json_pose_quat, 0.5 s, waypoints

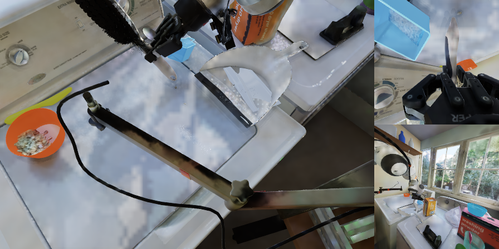R 531 -486 97, 77 5 -64, 16 95 26, 23. Camera 566 -62 533, -13 -44 -89, -96 28 0
{"arm": {"position": [0.531, -0.486, 0.097], "rotation": [0.414, 0.129, 0.897, 0.086], "gripper": 0.023}}

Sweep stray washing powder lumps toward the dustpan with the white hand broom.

{"arm": {"position": [0.529, -0.483, 0.095], "gripper": 0.000}}
